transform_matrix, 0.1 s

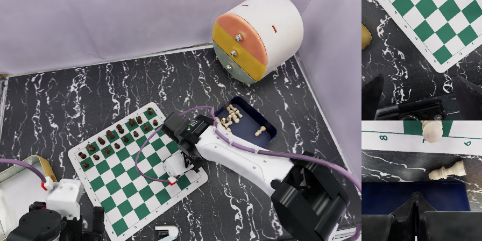R 337 -123 35, 6 -15 -99, 89 46 -2, 0. L 182 229 153, 55 -14 -82, -25 -97 -1, 93. Camera 144 2 754, 39 -7 -92, -18 -98 0
right matrix: -0.461 0.886 0.056 0.337 0.873 0.464 -0.147 -0.123 -0.156 -0.019 -0.988 0.035; gripper: 0.000
left matrix: 0.793 -0.250 0.555 0.182 -0.209 -0.968 -0.138 0.229 0.572 -0.006 -0.820 0.153; gripper: 0.093

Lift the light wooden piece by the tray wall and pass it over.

right matrix: -0.451 0.890 0.072 0.341 0.881 0.457 -0.126 -0.133 -0.145 0.007 -0.989 0.045
left matrix: 0.794 -0.250 0.555 0.182 -0.209 -0.968 -0.138 0.229 0.572 -0.006 -0.821 0.153
